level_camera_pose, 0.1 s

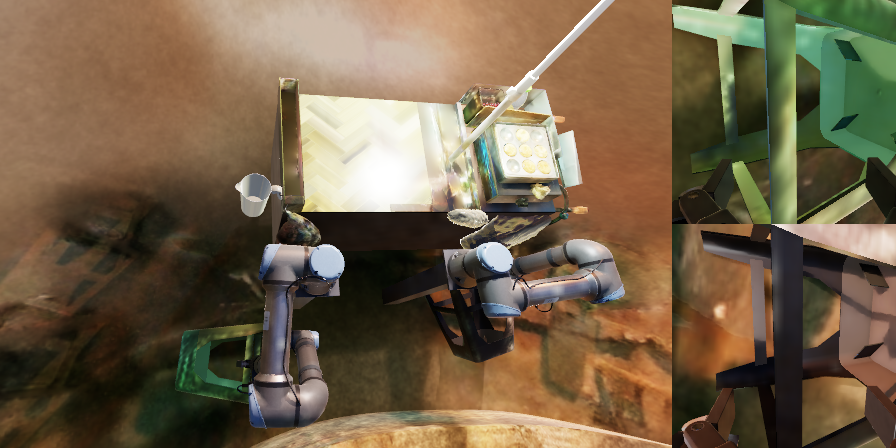R 1270 1850 233, 0 100 -2, 28 -2 -96, 87. L 11 1868 -63, -28 96 0, -96 -28 4, 88. Camera 2297, 20 93 30, 98 -21 0
R818962308500600498528498404087 L503967234472596500404472504088

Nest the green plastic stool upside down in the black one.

R817966309500600498528498404087 L503971235472596501404472503086
